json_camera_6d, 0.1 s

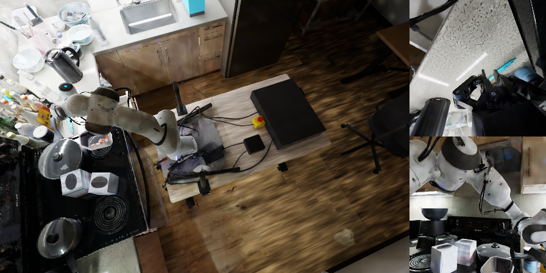R -897 -159 1384, -35 35 87, -39 79 -47, 30. Camera 1254, 0 -38 -93
{"arm": {"position": [-0.897, -0.159, 1.384], "rotation": [0.852, 0.503, 0.142, -0.389, 0.792, -0.470], "gripper": 0.030}}

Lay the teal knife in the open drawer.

{"arm": {"position": [-0.929, -0.159, 1.387], "rotation": [0.842, 0.506, 0.187, -0.375, 0.798, -0.472], "gripper": 0.030}}
